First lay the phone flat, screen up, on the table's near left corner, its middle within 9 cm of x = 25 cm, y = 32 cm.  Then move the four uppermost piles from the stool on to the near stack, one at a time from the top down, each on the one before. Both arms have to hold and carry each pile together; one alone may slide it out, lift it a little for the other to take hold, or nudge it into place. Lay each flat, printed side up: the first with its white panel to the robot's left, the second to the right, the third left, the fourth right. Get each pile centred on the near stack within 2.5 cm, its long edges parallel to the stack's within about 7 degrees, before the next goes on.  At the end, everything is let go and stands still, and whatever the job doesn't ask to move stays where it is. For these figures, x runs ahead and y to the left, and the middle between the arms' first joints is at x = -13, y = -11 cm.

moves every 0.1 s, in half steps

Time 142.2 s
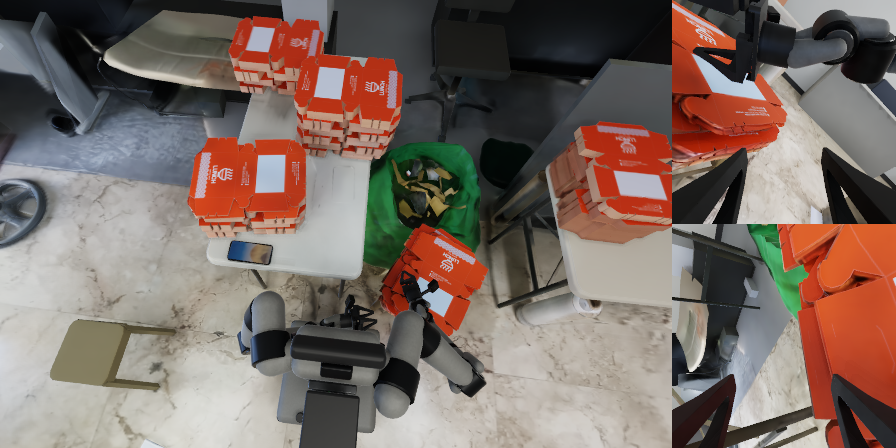C565 R582846345487551585537582456069e598754247 L546837301599503513511431428053e440773274

R505488493
R505486493
R506486497
R506490501
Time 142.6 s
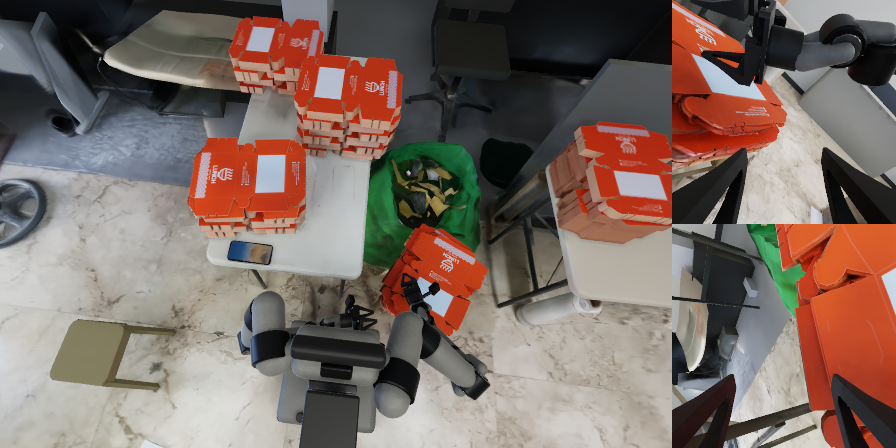C565 R582845343487551585538582456069e599753246 L546837301599503513511431428053e440773274

R503492506
R503490508
R503490510
R503492510
R503492510
R501492508
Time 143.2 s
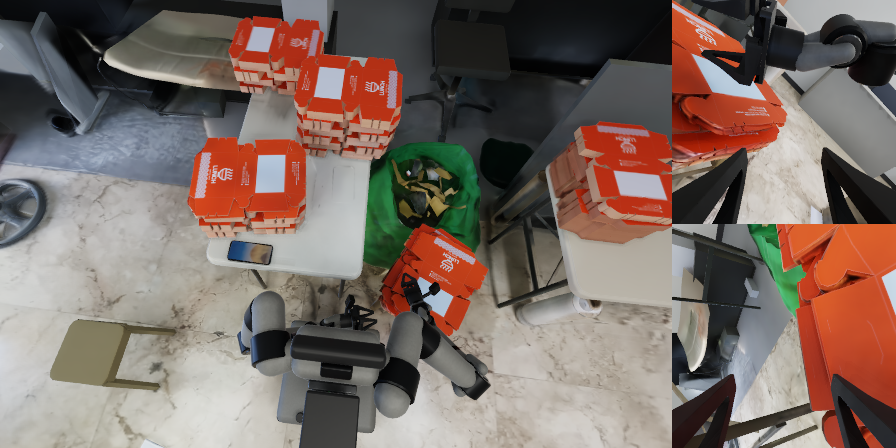C565 R582845343487551585537582457069e599752246 L546837301599503513511431428053e440773274

R500496504
R500496504
R500498504
hold
R515506492
R530514483504498502500
R547524467504498504493
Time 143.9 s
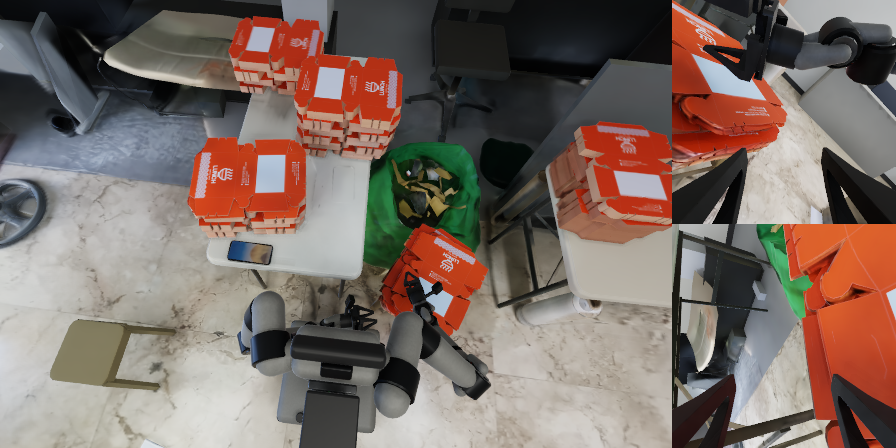C565 R586844343486546588536585461067e599752246 L546837301599503513511431428053e440773274

R553534448503500506493
R550536442503498506500
R530524463
R530518461498500504495e494506479
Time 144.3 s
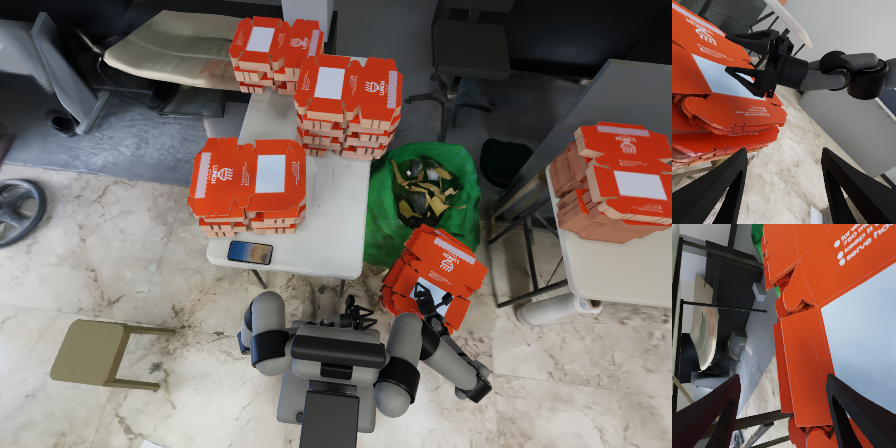C565 R596849335485544589534586463060e600752244 L546837301599503513511431428053e440773274

R533514456503500508495e493508475
R542526439503500508500
R520530445497500506500
R523520451498502504495
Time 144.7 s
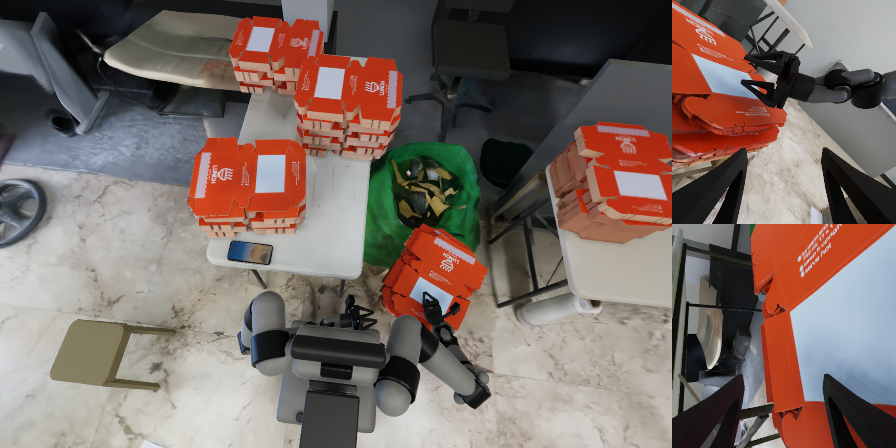C565 R603852326484543589532588464056e599753241 L546837301599503513511431428053e440773274

R529508451503500506495
R545516435501500506500
R528518445e492508479
R517512450498500504500e489508473
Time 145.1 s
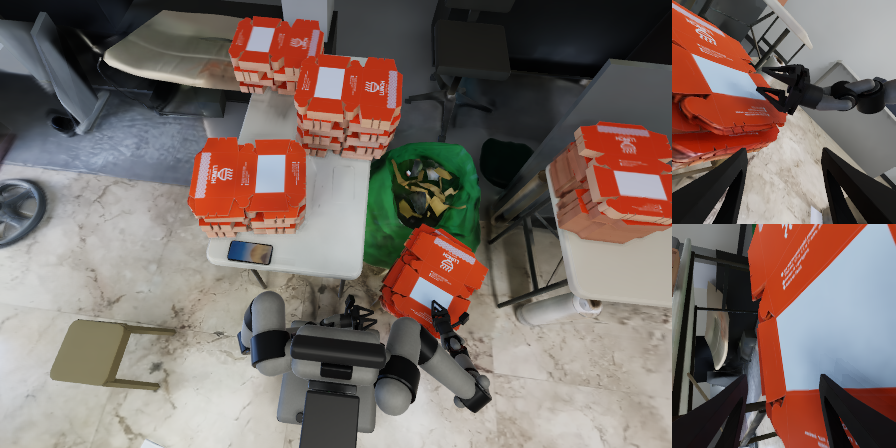C565 R611852318483539591528590467051e599753238 L546837301599503513511431428053e440773274

R511512438501500508500
R513518420499500510500
R513518438497500506500
R515506450499500506492
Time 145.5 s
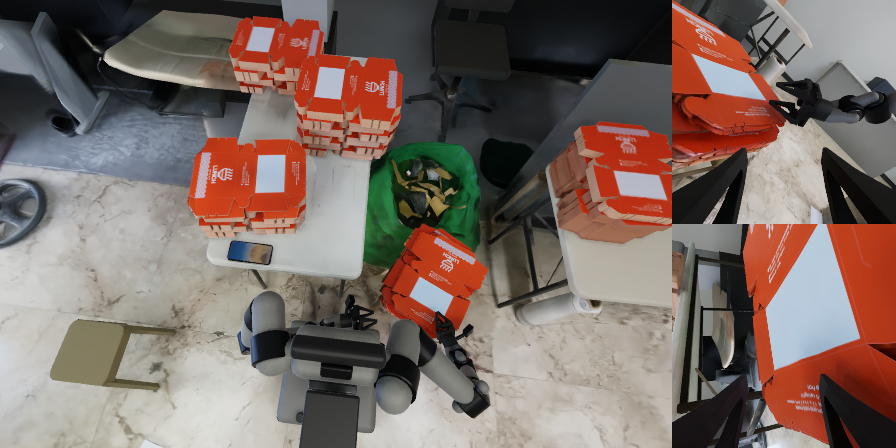C565 R614854306482537591523592468049e598753235 L546837301599503513511431428053e440773274

R522498443501502506492
R526502427499502506500
R517510438494502505500
R518504448496502504500e494502485
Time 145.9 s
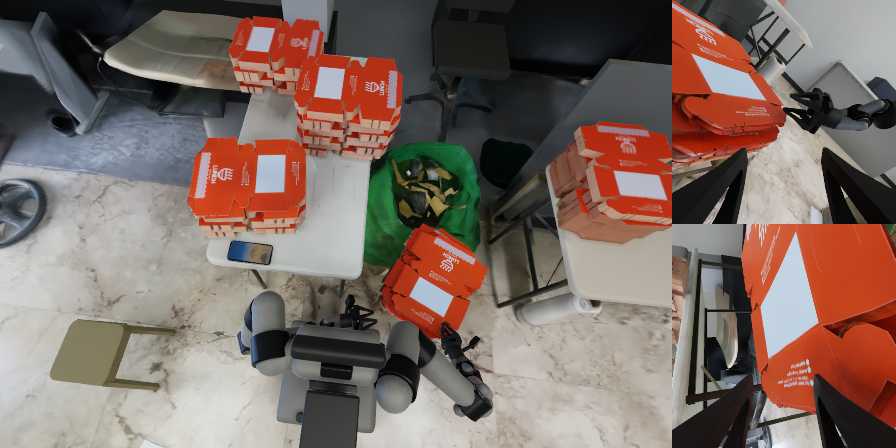C565 R619854296482536592519593468043e598753233 L546837301599503513511431428053e440773274

R526494447499504506500e494502483
R537498430496506504500
R512508440494504505500
R521514449494510503494
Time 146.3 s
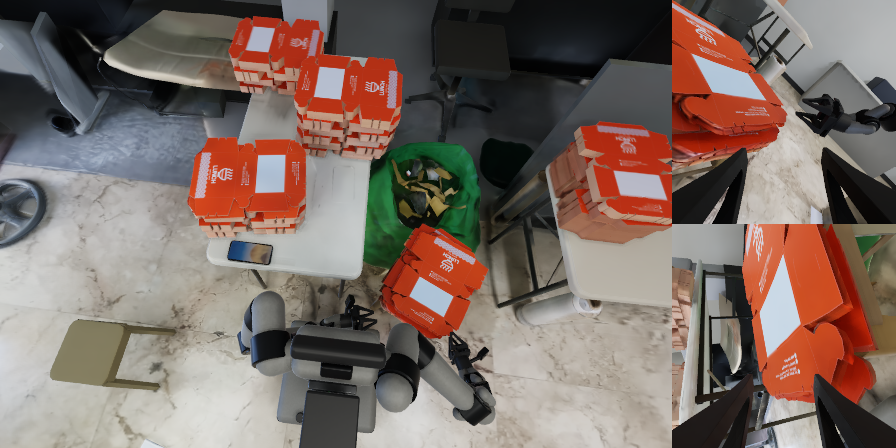C565 R625853287485536592516593466043e597753231 L546837301599503513511431428053e440773274

R535516452494518501494
R538514458494518501500
R498530482499522508500
R474546501504530514500
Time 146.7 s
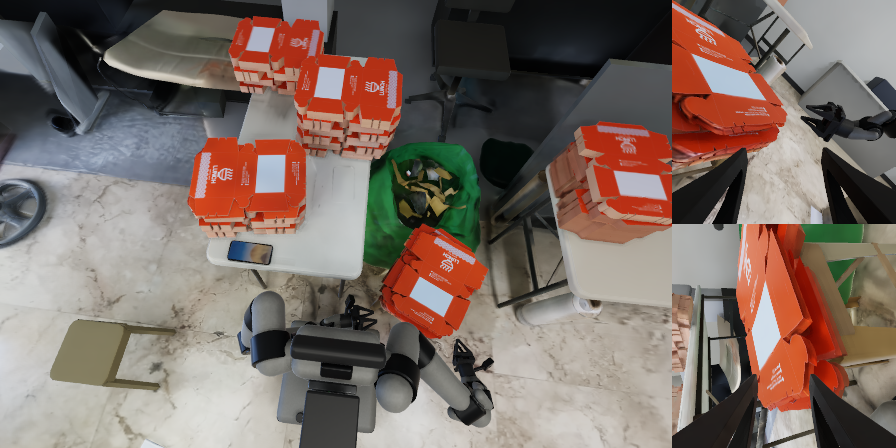C565 R631855280496538592512592463037e595755231 L546837301599503513511431428053e440773274

R460548516506528515500
R456542525504520516500
R473532531501524508500e456532481
R488526540498532502500e446532464
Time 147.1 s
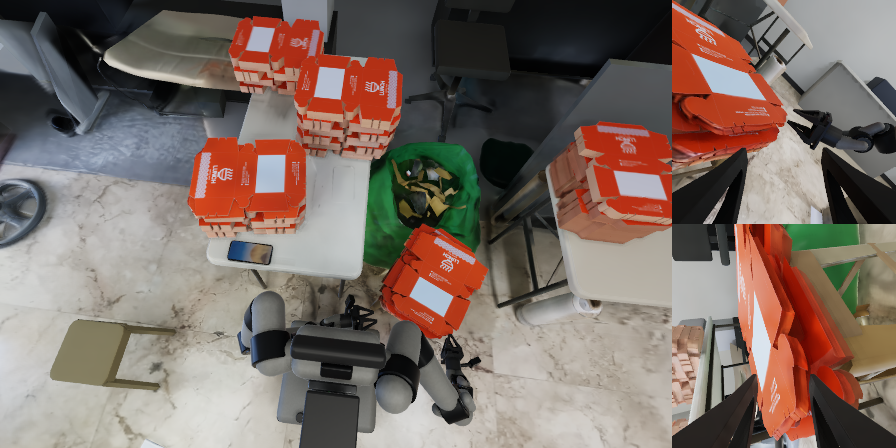C565 R627862288513533593498594467037e587763230 L546837301599503513511431428053e440773274

R488528536498522504500
R483536526497506506500
R497522530498500502489
R502506536502498500489e490518535
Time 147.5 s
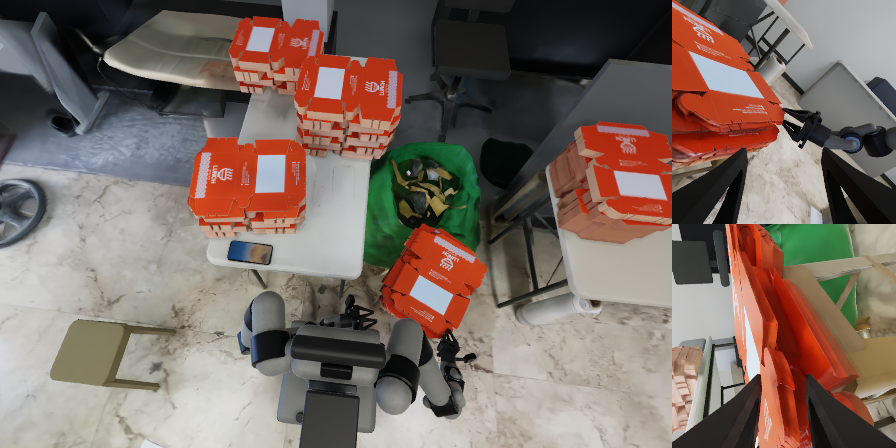C565 R627866293520534592494594466028e582768233 L546837301599503513511431428053e440773274

R494504521502498502469e486516518
R492504505502500502475
R494496505506502501484
R499488506512504499484
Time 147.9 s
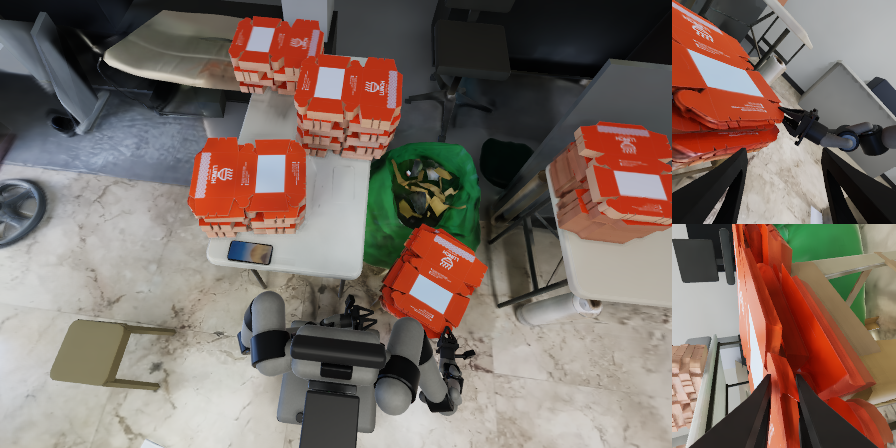C565 R626865296520530593494595470016e580770235 L546837301599503513511431428053e440773274

R483486496518506496484
R470488485522508496485
R448500467518506498487
R433512455512504499488
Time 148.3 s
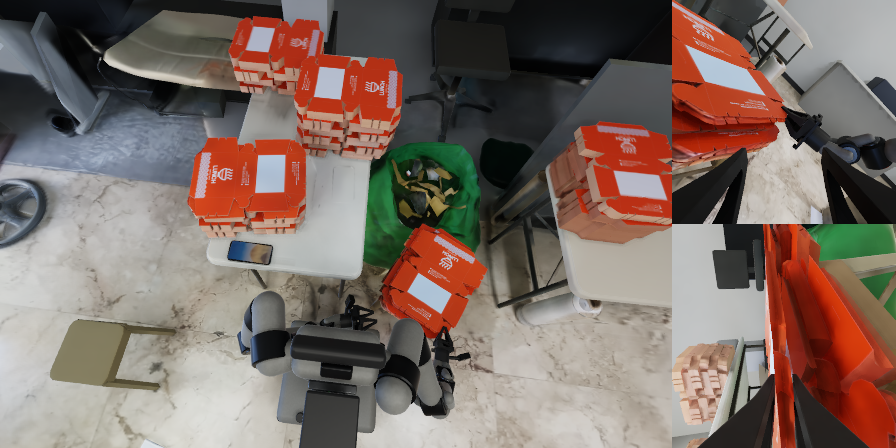C565 R623862295526516595496599484012e577771233 L546837301599503513511431428053e440773274

R445516456504502500489e461512472
R439518458502498502490e463510472
R430518463502496502490
R434518467
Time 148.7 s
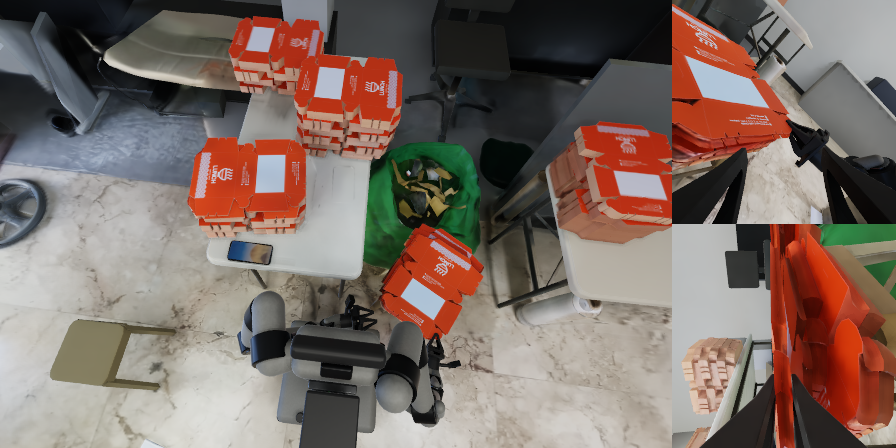C565 R613862289527510596498600490011e570773228 L546837301599503513511431428053e440773274

R430520463498494502490
R419518463498492500490
R426518466496492502491
R420518465496492504491
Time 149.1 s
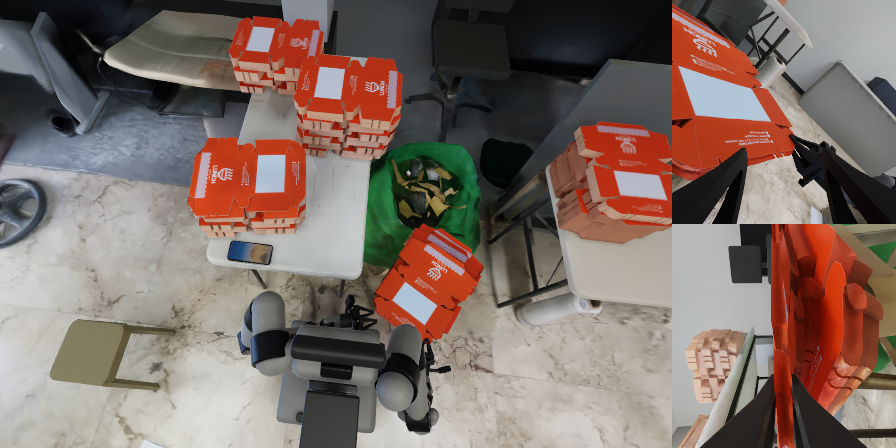C565 R602864283526508596498600492010e564773222 L546837301599503513511431428053e440773274

R415514463498492502491
R426512466498492502491
R426512466498492504491
R432506471498494502491
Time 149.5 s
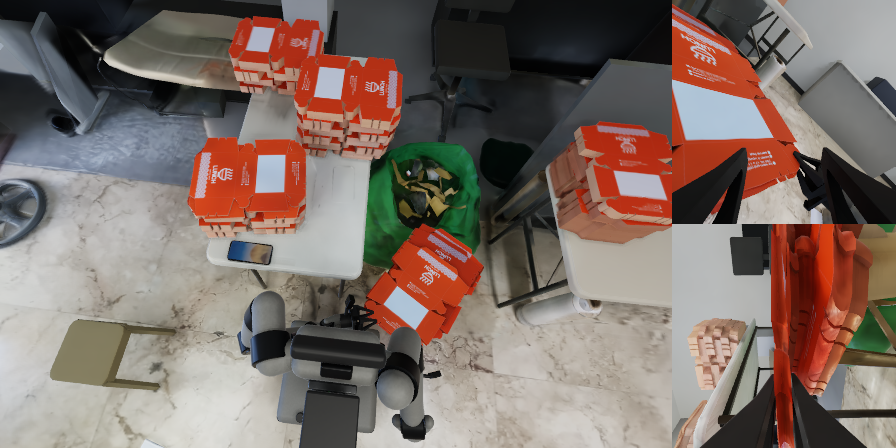C565 R591864278524506597499600494010e560773218 L546837301599503513511431428053e440773274

R437504473500494502491
R443506476498494504491
R454504481498494502491
R460504482
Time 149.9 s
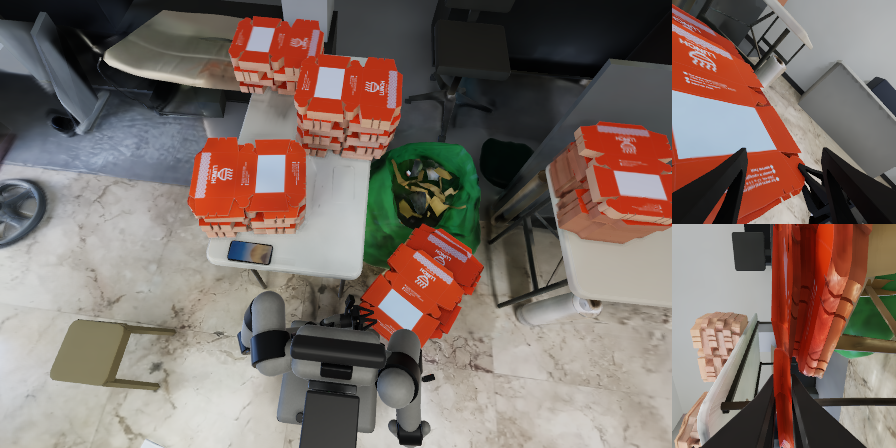C565 R585864275523506597499600495010e558772215 L546837301599503513511431428053e440773274

R460504484498496502491
R460504486
R464504488500496504491e510494497
R473510491498494504521e515500506
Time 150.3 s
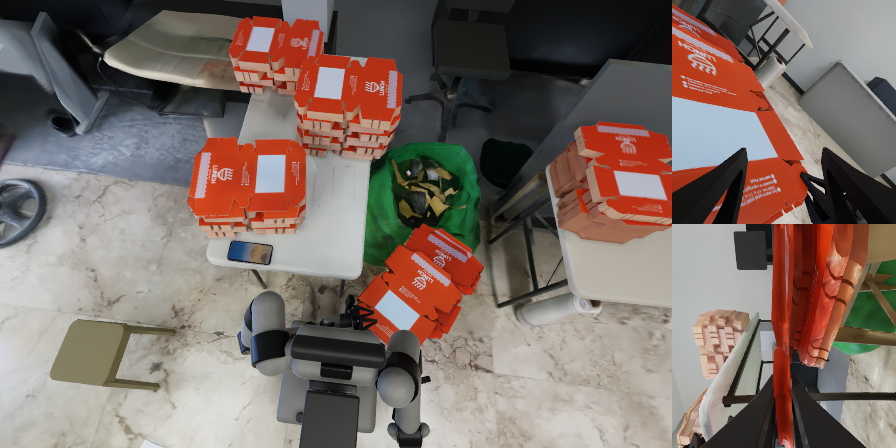C565 R580864273523505597498600495011e557771214 L546837301599503513511431428053e440773274

R485514496498494502521
R498514498498496500533
R492512503500498502518
R488506503500498502509
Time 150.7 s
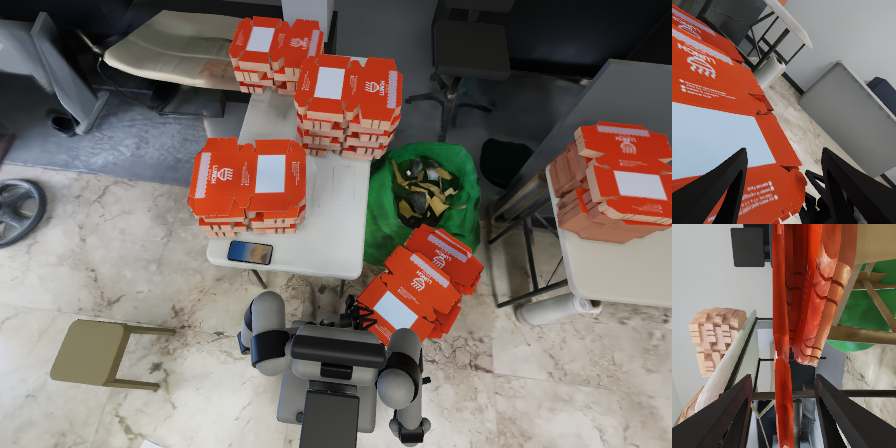C565 R581866273522506597499600494045e558772216 L546837301599503513511431428053e440773274

R486504504
R486504500e506500503
R486506498
R492502499
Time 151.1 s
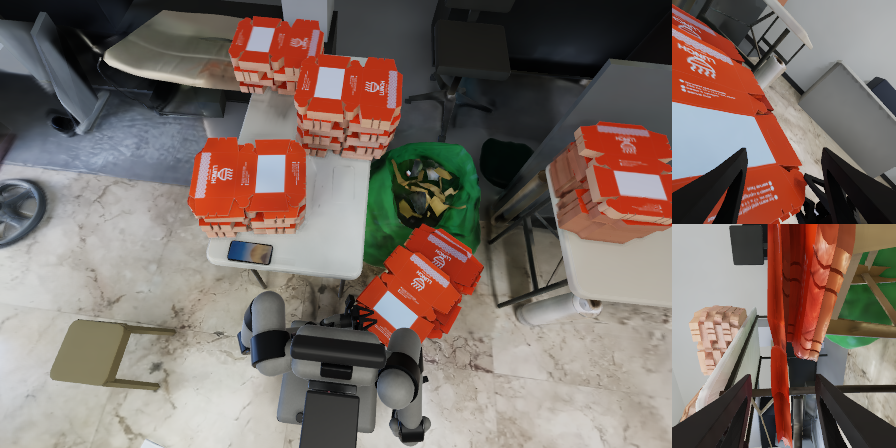C565 R578866273521506598498600495045e559772217 L546837301599503513511431428053e440773274

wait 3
R496502498
hold
hold
R515500512496488500500
R531498523490476501500
R548498531486470500500
